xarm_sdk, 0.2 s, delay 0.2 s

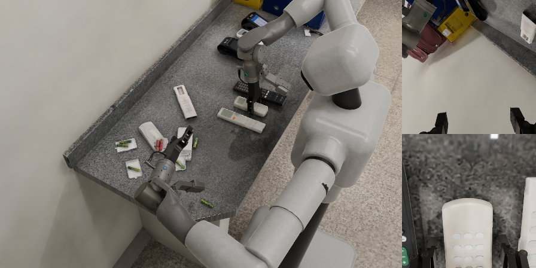R 302 -200 19, -17 0 -99, 1 100 0, 62. L 408 173 195, 19 -97 -15, 60 24 -77, 67. Camera -9 853 1169, 29 -56 -77, -89 -46 0
right.set_servo_cartesian([302.3, -199.8, 19.1, 180.0, -9.8, 179.5])
right.set_gripper_position(730)
left.set_servo_cartesian([408.4, 172.6, 195.3, -101.3, 38.6, -175.8])
left.set_gripper_position(791)

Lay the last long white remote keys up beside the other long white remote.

right.set_servo_cartesian([307.9, -198.2, 45.8, 180.2, -9.5, 178.4])
right.set_gripper_position(736)
left.set_servo_cartesian([408.4, 172.6, 195.2, -101.3, 38.6, -175.8])
left.set_gripper_position(798)
